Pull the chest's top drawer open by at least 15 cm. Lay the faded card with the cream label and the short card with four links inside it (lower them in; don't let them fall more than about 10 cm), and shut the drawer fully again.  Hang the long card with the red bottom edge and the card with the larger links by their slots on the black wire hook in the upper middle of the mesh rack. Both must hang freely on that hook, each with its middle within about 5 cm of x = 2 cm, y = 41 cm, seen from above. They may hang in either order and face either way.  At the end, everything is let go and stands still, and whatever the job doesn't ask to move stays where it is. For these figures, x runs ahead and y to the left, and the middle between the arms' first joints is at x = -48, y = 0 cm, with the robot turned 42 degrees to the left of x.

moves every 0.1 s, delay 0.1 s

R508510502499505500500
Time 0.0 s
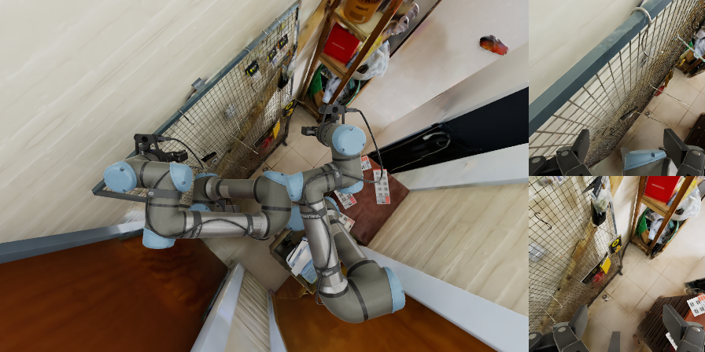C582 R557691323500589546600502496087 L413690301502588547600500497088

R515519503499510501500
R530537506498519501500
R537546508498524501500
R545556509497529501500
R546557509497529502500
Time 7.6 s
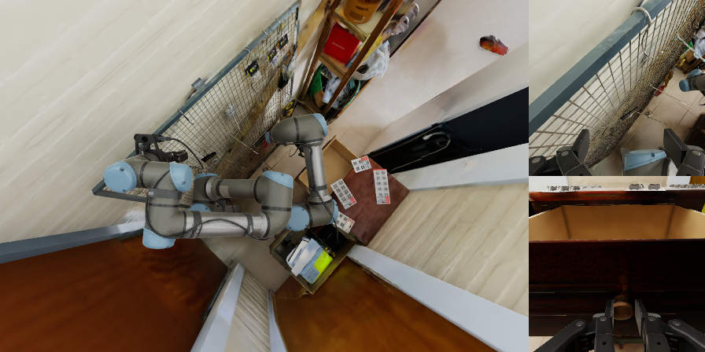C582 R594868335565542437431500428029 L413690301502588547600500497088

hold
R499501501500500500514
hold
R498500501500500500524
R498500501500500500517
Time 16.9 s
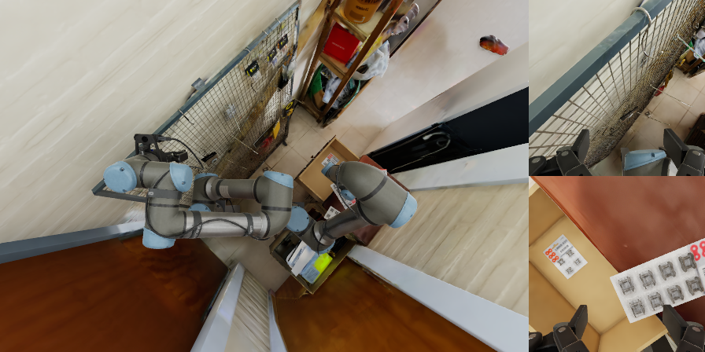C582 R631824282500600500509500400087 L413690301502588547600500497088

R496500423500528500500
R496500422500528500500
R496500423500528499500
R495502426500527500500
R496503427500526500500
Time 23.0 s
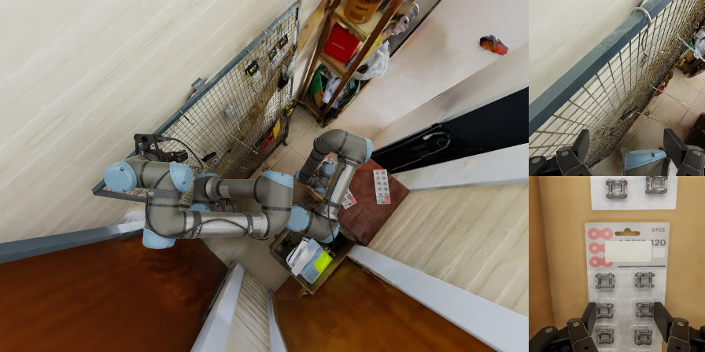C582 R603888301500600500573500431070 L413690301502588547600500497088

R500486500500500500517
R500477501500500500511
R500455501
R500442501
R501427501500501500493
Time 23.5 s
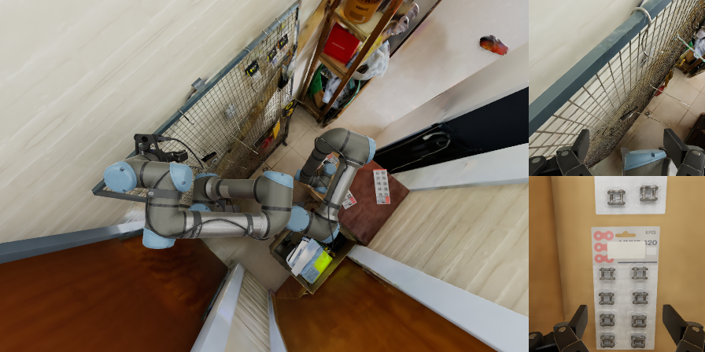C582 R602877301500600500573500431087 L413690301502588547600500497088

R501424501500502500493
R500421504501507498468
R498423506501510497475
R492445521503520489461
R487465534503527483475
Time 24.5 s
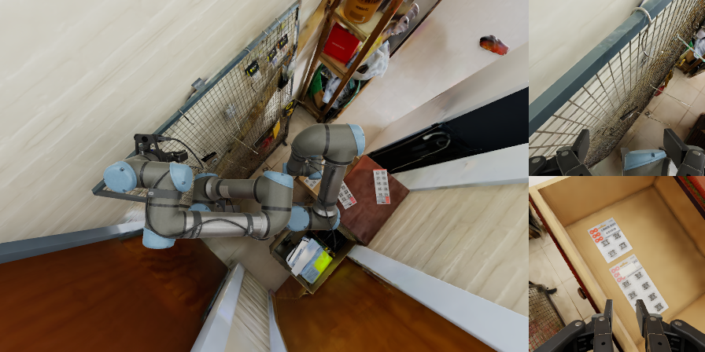C582 R594839323540592494514488402022 L413690301502588547600500497088

R482500544504531476491
R482504542504532476483
R483508540502531475491
R486527532498532474488
R489542524494531473495
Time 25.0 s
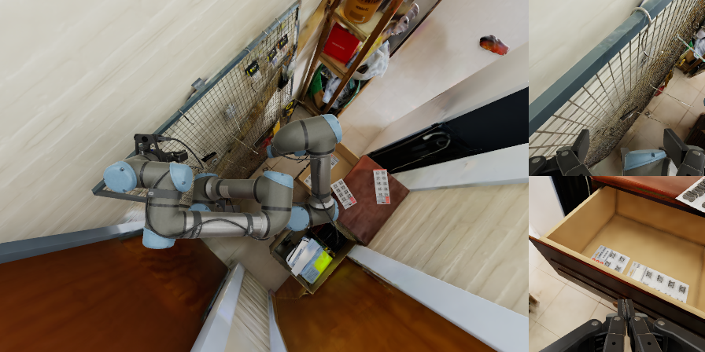C582 R587841340562574474467494406004 L413690301502588547600500497088

R495560511491527476500
R498565503489523479500
R506555492490517485500
R512540487492513489500
R517518483496506495500
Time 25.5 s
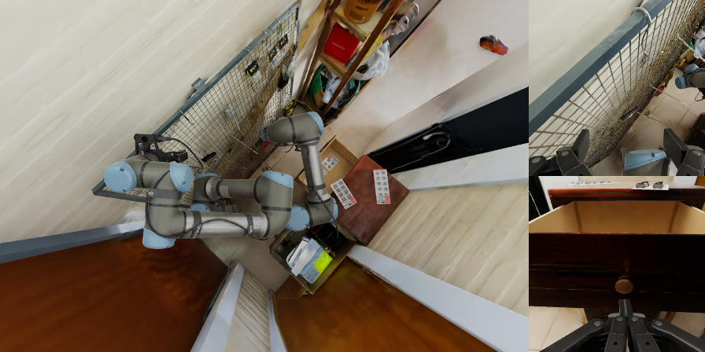C582 R586865343567546441434500425000 L413690301502588547600500497088

R517509483499503498500
R511500489
R505499496
R500498501
hold
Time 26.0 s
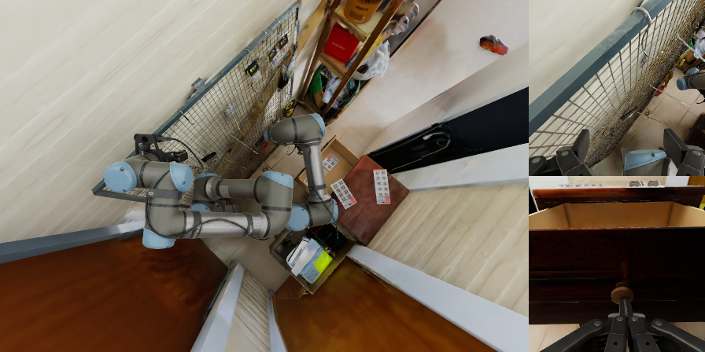C582 R591869338565542437431500428000 L413690301502588547600500497088

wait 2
R504500497
R508500493
R515500487
R518500484
R525500476
R529500472
R535499467
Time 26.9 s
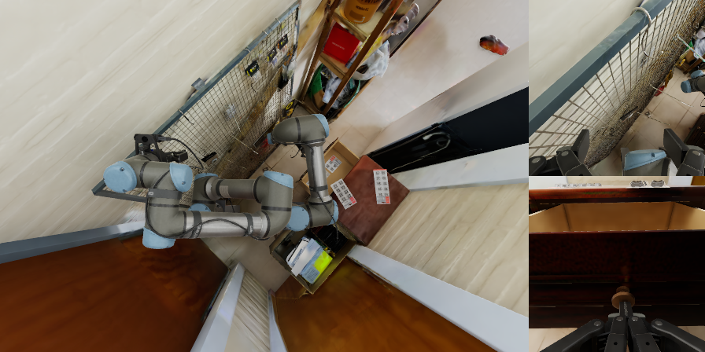C582 R600869330565543437431500428000 L413690301502588547600500497088

R537500466
R538500464
R538500464
R538499464
R538499464
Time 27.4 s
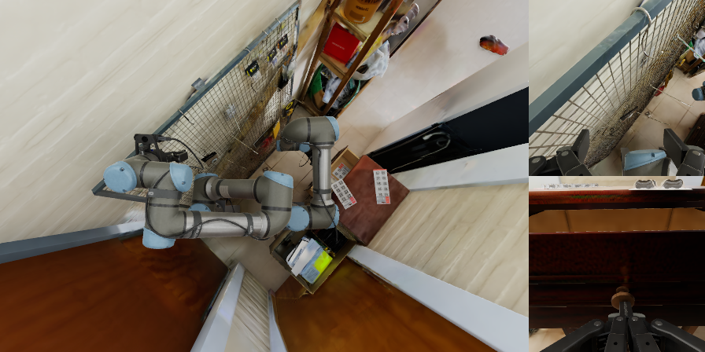C582 R617869314565543437431500428000 L413690301502588547600500497088

R538500464
R537500465
R533500469
R528501472
R520501479
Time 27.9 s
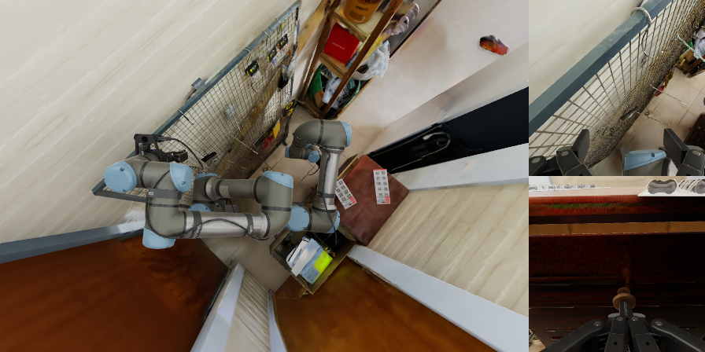C582 R631868301565543437431501428000 L413690301502588547600500497088

R515501484
R510501489
R508501491
R504501494
R501501496
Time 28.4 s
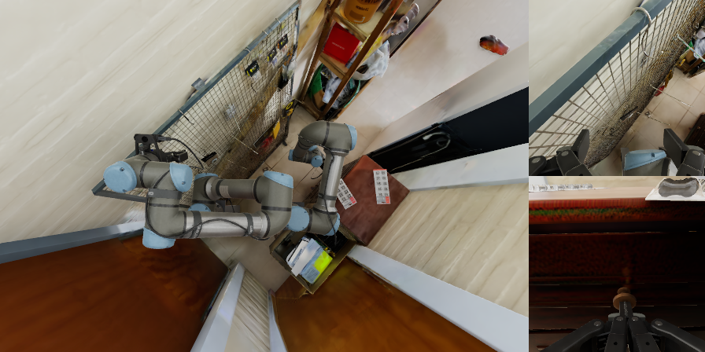C582 R637868295565543438431501428000 L413690301502588547600500497088

R500500500
R500500500
R498499501
hold
hold
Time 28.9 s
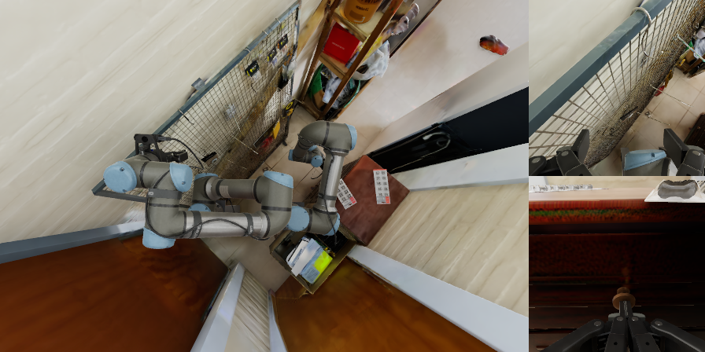C582 R636868295565542437431500428000 L413690301502588547600500497088

hold
hold
R492496508500500500514
R484492516500500500506
R475485524501500500516
R473482526502500501500
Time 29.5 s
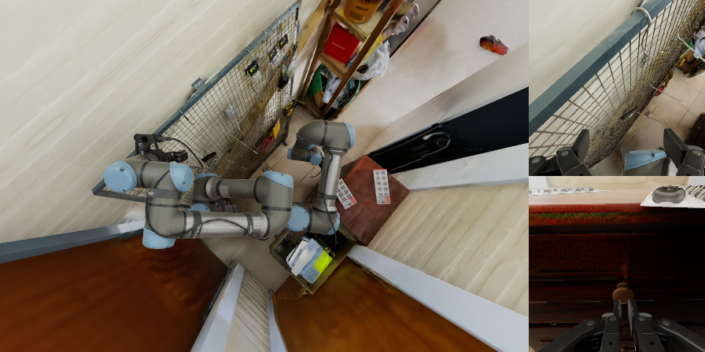C582 R633866298565542437431500428009 L413690301502588547600500497088

R480469519505500505526
R489459510508501508519
R497443503512501513539
R499435502514501515527
R502431495518502518540
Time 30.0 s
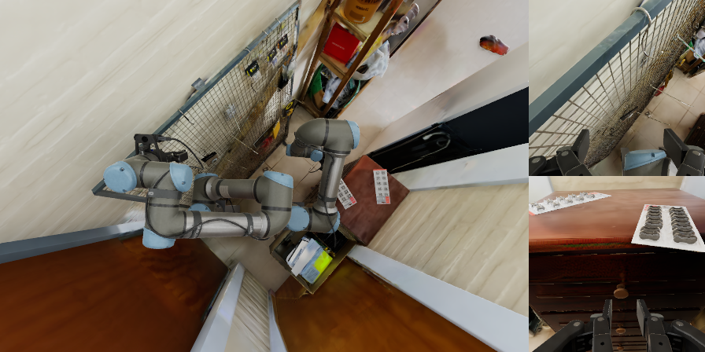C582 R626846305557559444430500429045 L413690301502588547600500497088

R503432490520504519534
R507450472525507521531
R511466460527509522519
R515488445529511523508
R517495444528511522500
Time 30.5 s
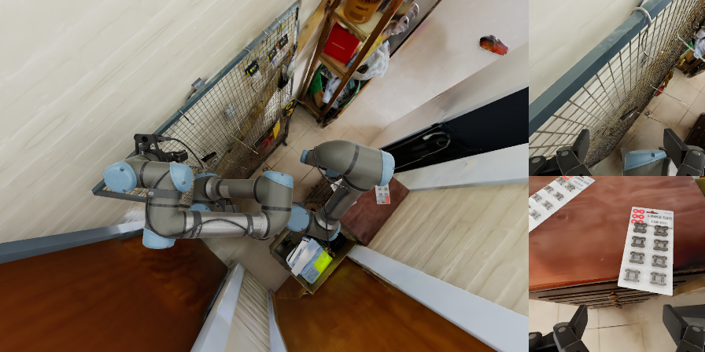C582 R629825292528591469422502437087 L413690301502588547600500497088

R516504442527511521500
R516506443526511520500
R513518454517508513500
R510528465509505507500
R506531479502501502500
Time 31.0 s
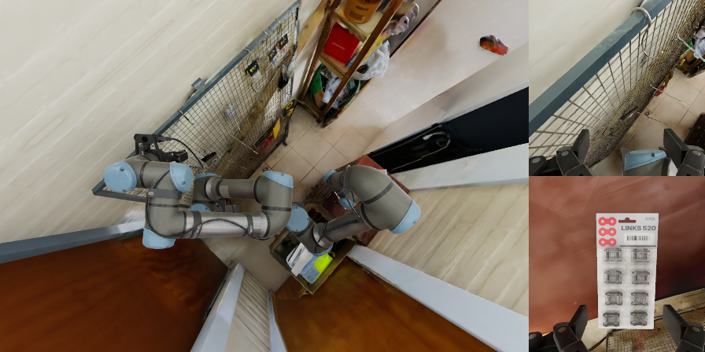C582 R635829271501600499414501449087 L413690301502588547600500497088

R505525484
R502514492
R501506497
R500501500
hold
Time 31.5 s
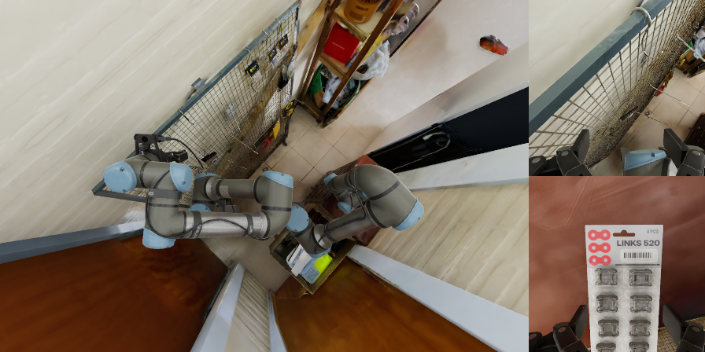C582 R637836266500600500413500450087 L413690301502588547600500497088

R500505499
R501509498501500501500
R501511498
R501508499
R500505500
R500502500
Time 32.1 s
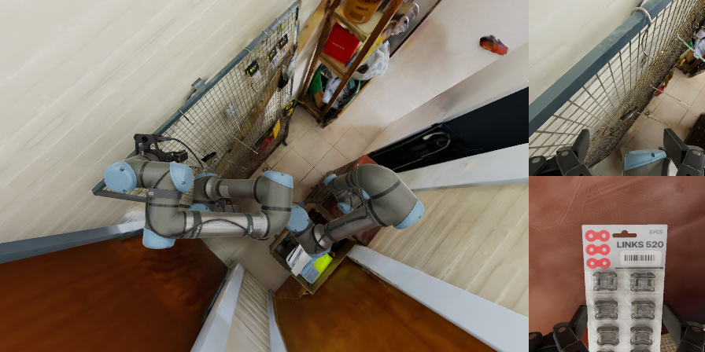C582 R637839265499600501413500450087 L413690301502588547600500497088

R500501500500500500460
R500500499500500500460
R500500499500500500460
R499500499500500500473
R499500500500500500473
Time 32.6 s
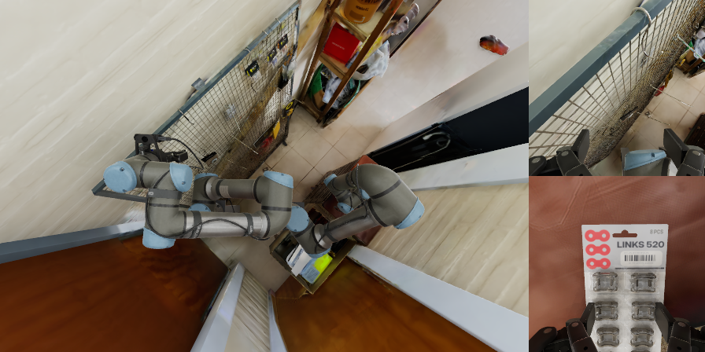C582 R637840265499600501413500450072 L413690301502588547600500497088

R500500500500500500473
R500487500
R500475500
R496462508500491497490
R491459515499483495490
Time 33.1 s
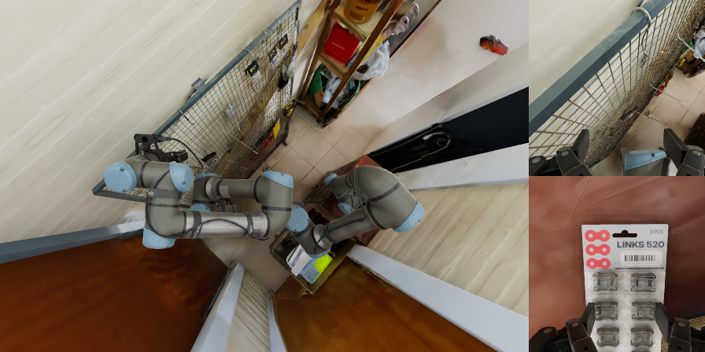C582 R637833266500600501414500449072 L413690301502588547600500497088

R484464525498471491490
R482470529497466490490
R480477533497462489490
R480476533497463490490
R479476533497463489490
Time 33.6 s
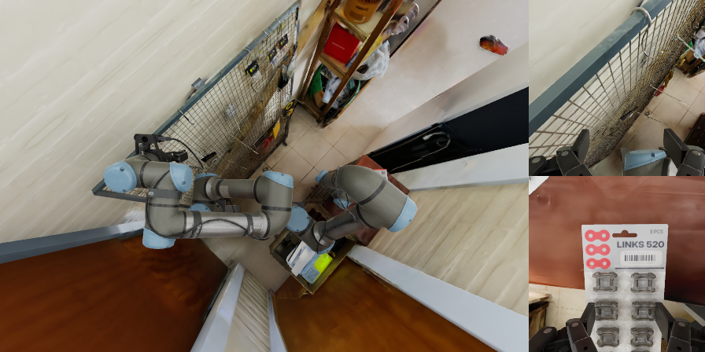C582 R629819278514599500452507413072 L413690301502588547600500497088

R479475533497462489490
R480475533497462489490
R480476534498462490490
R479477534500463489490
R478478535501462489490
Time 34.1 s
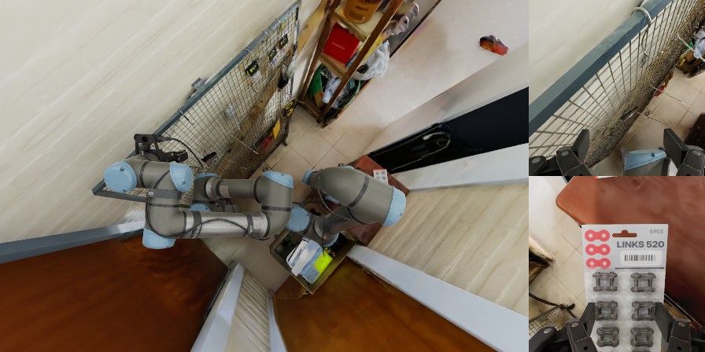C582 R620808294528596510510507401072 L413690301502588547600500497088

R478479535504463489490
R478479536505463489490
R477481535508463490490
R476482535509463490490
R477484535512464491490
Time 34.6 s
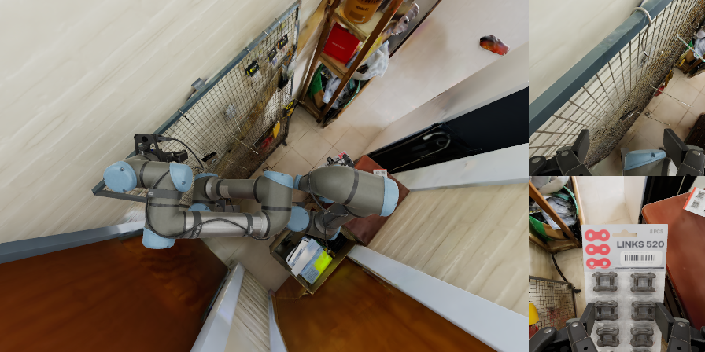C582 R611800308531589533560508420072 L413690301502588547600500497088

R477485535514464492490
R477486535515464493490
R477486534516465493490
R475486534516465494490
R473486534516465494490
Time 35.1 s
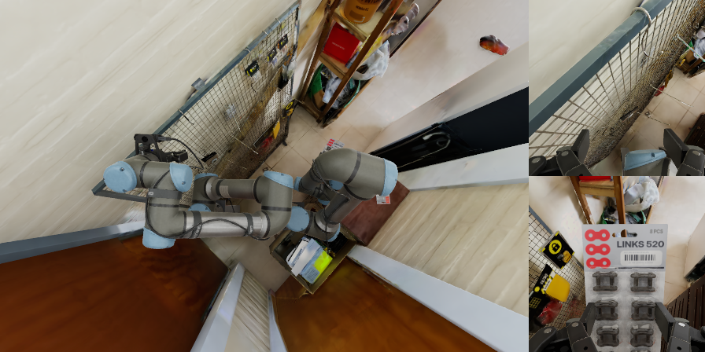C582 R599793326510573568596512473072 L413690301502588547600500497088

R466483535516464495490
R460481536517464495490
R450477535517465497490
R444476534516466498490
R437474531513470500490
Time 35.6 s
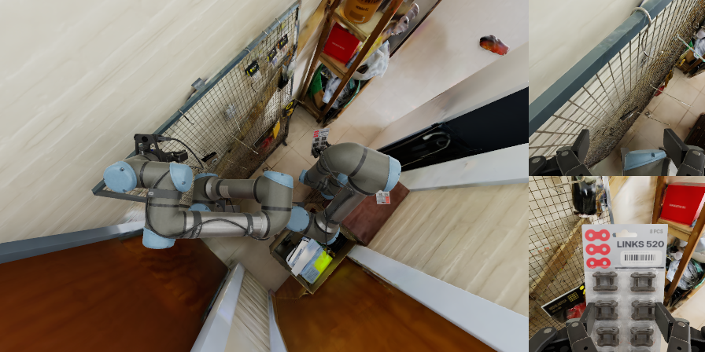C582 R580783342472554580595505530072 L413690301502588547600500497088

R435475528511473501490
R432474524509477503490
R430473522508479504490
R429473521507481504490
R429473521506482504490
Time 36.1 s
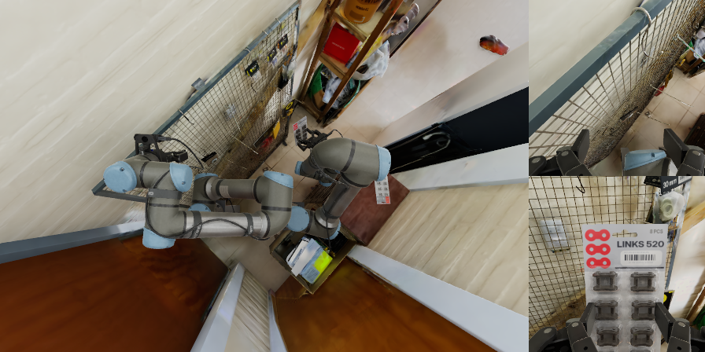C582 R552773352444542572580502561072 L413690301502588547600500497088

R430475523504484503490
R431476525502486503490
R433481532497492501490
R435485537493496500490
R441489539489500498490
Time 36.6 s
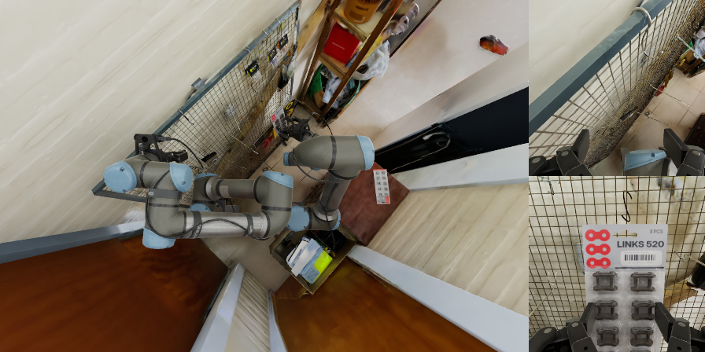C582 R521764364429538559565504576072 L413690301502588547600500497088

R447492538489502497490
R461494530491503497490
R471495522494502498490
R487497510497501499490
R494498504
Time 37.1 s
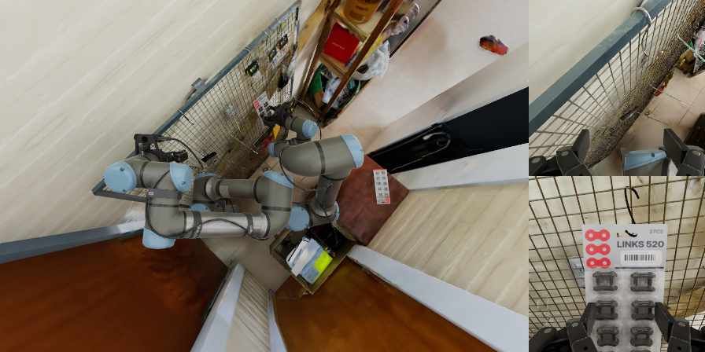C582 R501761378432549555567512573072 L413690301502588547600500497088

hold
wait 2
R496501505
R492503511501500501490
R490505513
R491506510
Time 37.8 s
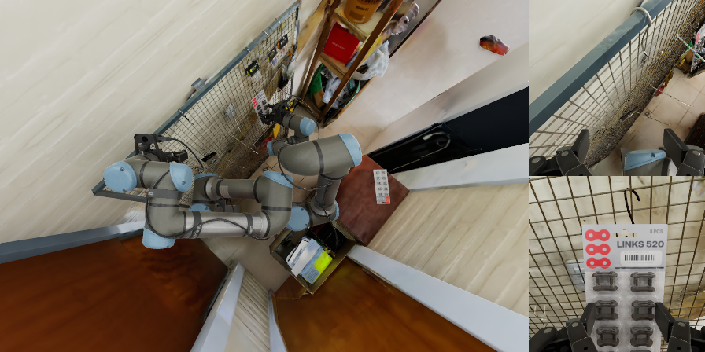C582 R499761381432548555567512573072 L413690301502588547600500497088

R493506507
R494506506
R497507506
R499508507501500501490
R499508510505501504490
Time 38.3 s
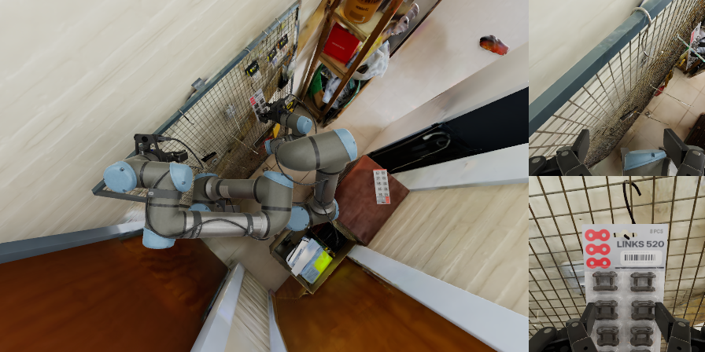C582 R497764384432547555567512573072 L413690301502588547600500497088

R498508511509501506490
R496508512511501507490
R496508511511501507490
R496508512511501507490
R496507512511502507490
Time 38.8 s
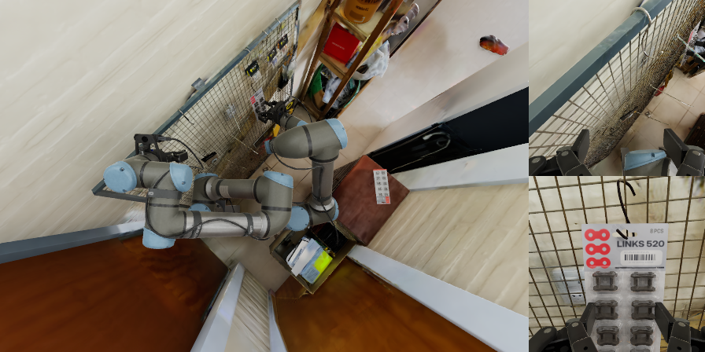C582 R496767389428531563568507573072 L413690301502588547600500497088

R495506512511502506490
R495505512511502506490
R495505512511501506490
R496505512511501506490
R498504507506501504490
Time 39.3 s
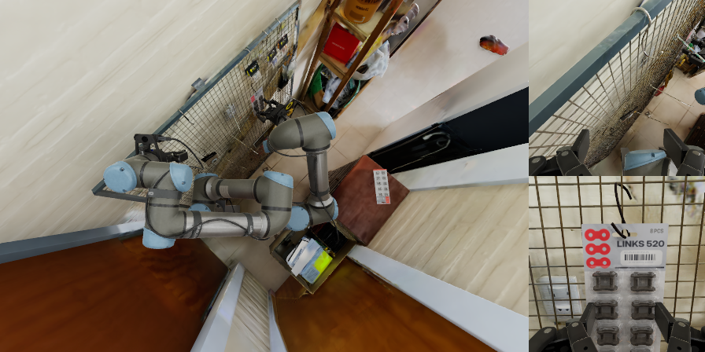C582 R494769394428512568569501573072 L413690301502588547600500497088

R499503503
hold
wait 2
R500500500
R500500499
R501500499500500500514
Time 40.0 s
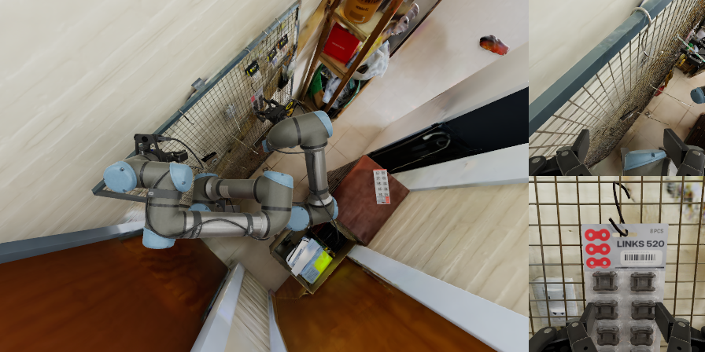C582 R493769395428510569569501572072 L413690301502588547600500497088

R501500499500500500507
R502499498501500500516
R504499497500500500510
R513498488500500500507
R521498481
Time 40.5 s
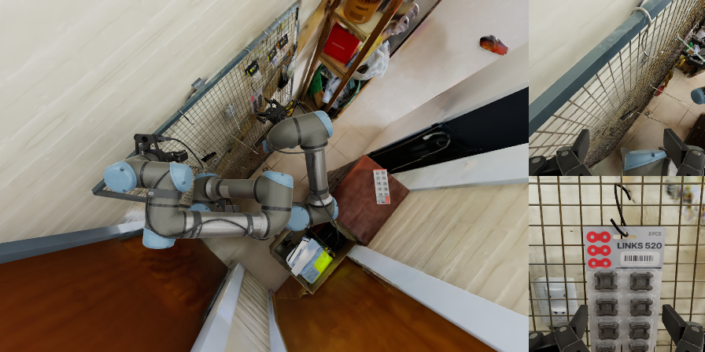C582 R494769394428509569569500572087 L413690301502588547600500497088

R533496469500501499500
R538496463
R546499454496502496500
R549502450493503494500
R554506448491507491494
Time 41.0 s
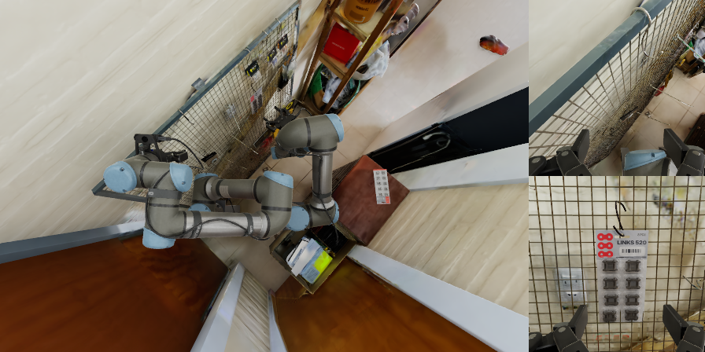C582 R512769376430516570571501571088 L413690301502588547600500497088

R557507449491509491494
R562511457490513492494
R566513463489516494500
R570516471490520495500
R572517475490523496500
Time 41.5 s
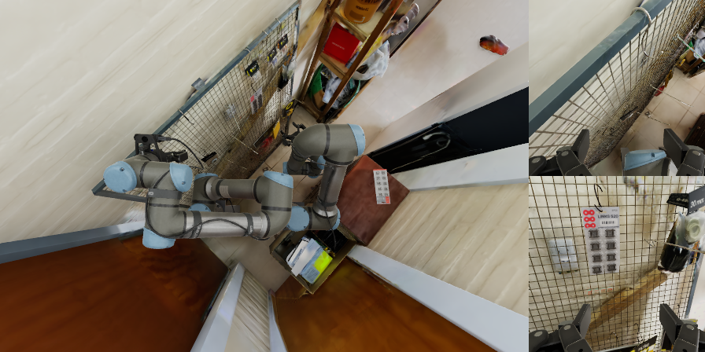C582 R540773357449534579584502554082 L413690301502588547600500497088

R573518478490524496500
R573519478490524497500
R572519476490525499500
R571519475491527501500
R568520474491529505500
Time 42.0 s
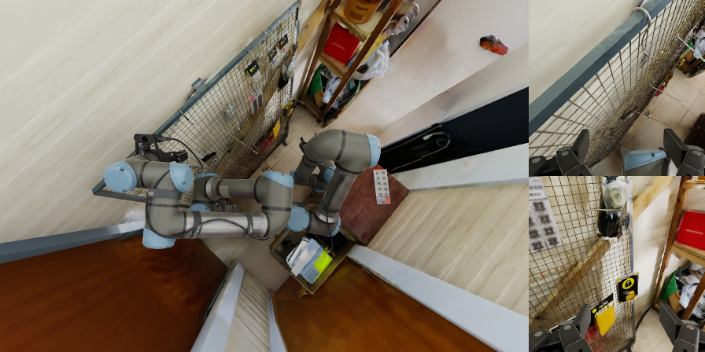C582 R573782347483548586598505517082 L413690301502588547600500497088

R568520473492530507500
R566520471493532511500
R564520470494534512500
R560520469496535515500
R557520469497535516500
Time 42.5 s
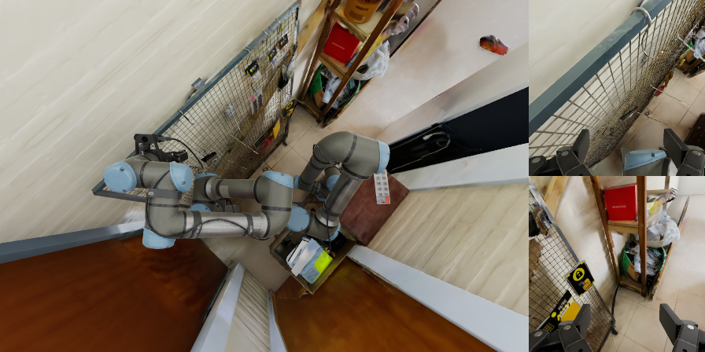C582 R599789335514556581594518472082 L413690301502588547600500497088

R553519469498535518500
R551519471499535518500
R549517471499535519500
R550517471500534518500
R549516470500534519500
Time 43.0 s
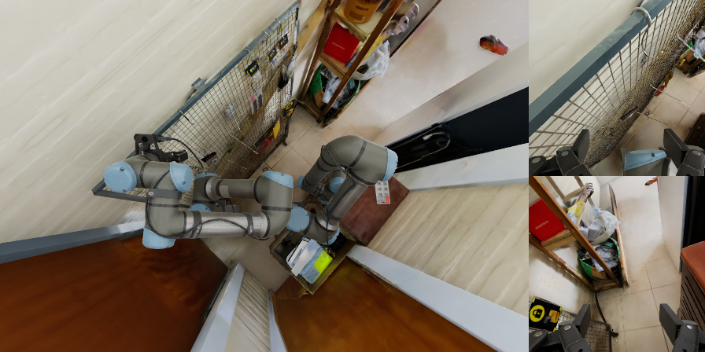C582 R623798322537566565558539428082 L413690301502588547600500497088

R549517471500534518500
R549517470499535518500
R549517471499535518500
R548517470500535518500
R548516471500535518500
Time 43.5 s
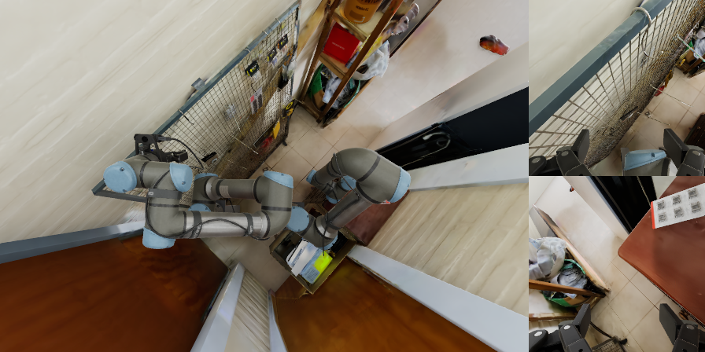C582 R647806307546580539493547412082 L413690301502588547600500497088

R548517470500534518500
R548516470499534518500
R547517470500534518500
R547516471499535518500
R547517471500535519500
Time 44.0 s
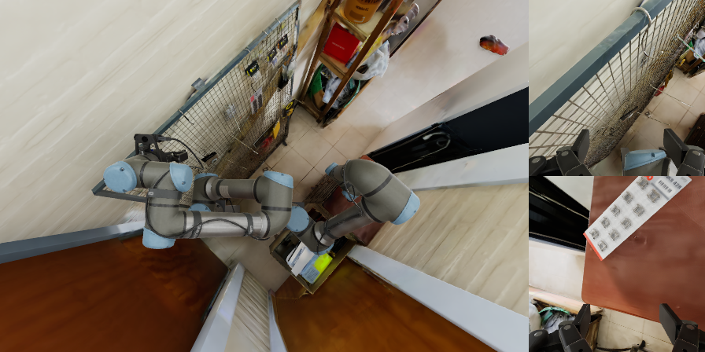C582 R666813295537591517442538428082 L413690301502588547600500497088

R547518471499535519500
R546518470500535519500
R546518471499535518500
R545519471500534518500
R546521472499533517500
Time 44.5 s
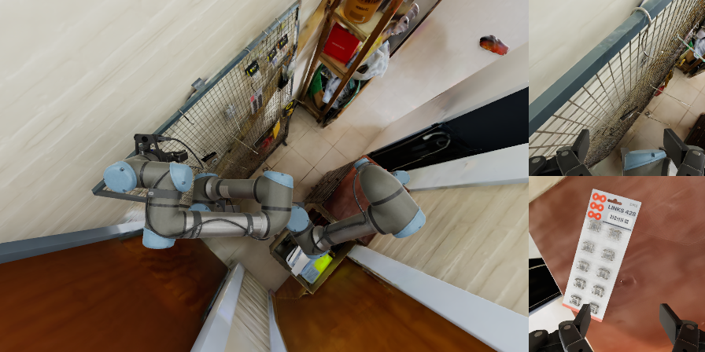C582 R690822281512599501404512476082 L413690301502588547600500497088

R537528476500523512500
R529534481500513507500
R517534487500504503500
R514528491
R506516495
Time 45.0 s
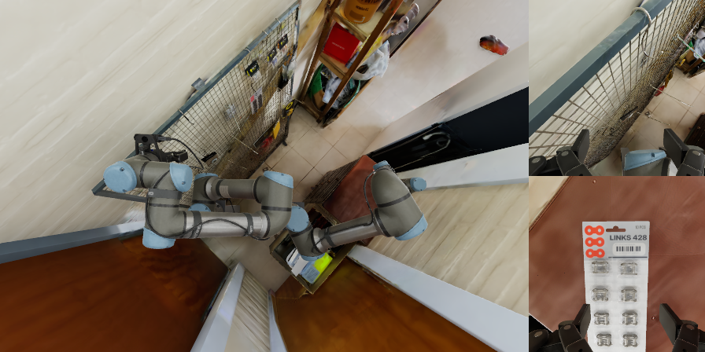C582 R702834273500600500400500498082 L413690301502588547600500497088

R503507497
hold
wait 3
R502506499501500500500
R505511498503500499500
R505512499
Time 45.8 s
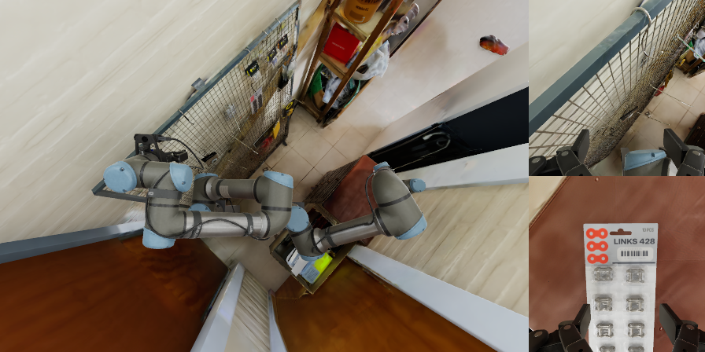C582 R704837272500600501400500498082 L413690301502588547600500497088

R503509500
R501504501
R500502501
R500500501500500500464
R500500501500500500464
